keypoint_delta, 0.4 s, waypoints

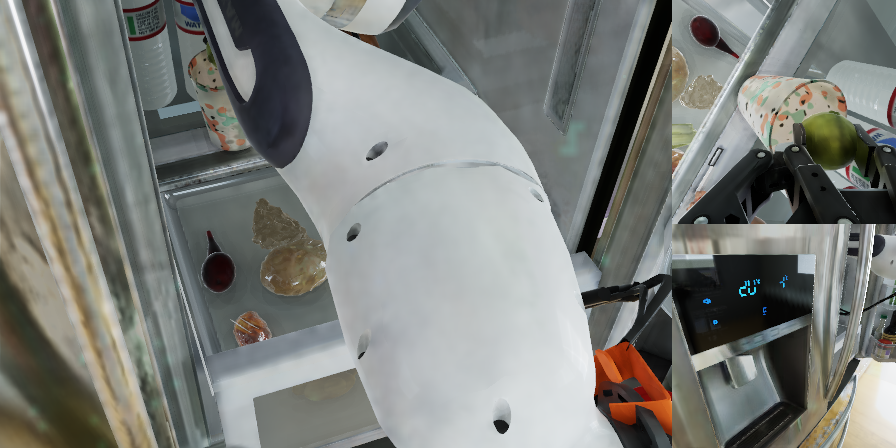R -105 482 699, -42 84 33, -70 -53 48, 38. Camera 801, 0 72 69, 100 0 0

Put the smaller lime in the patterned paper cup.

R487520509480483516532525479
